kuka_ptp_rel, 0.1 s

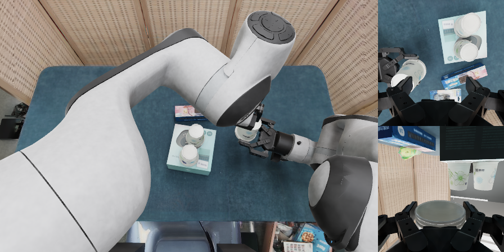R joints -4 32 -25 -131 88 75 -27, 487 -226 171, 32 95 0, -95 32 0, 72. L joints -20 13 -21 -102 6 116 110, 483 -147 312, 3 -1 -100, 32 95 0, 85. Camera 237 -29 857, 36 -1 -93, 1 -100 1

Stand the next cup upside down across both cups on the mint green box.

R: GRIP(72.0)
L: PTP_REL {A1 -1.45, A2 2.41, A3 0.11, A4 2.55, A5 0.79, A6 -0.41, A7 -1.24}
L: GRIP(85.0)
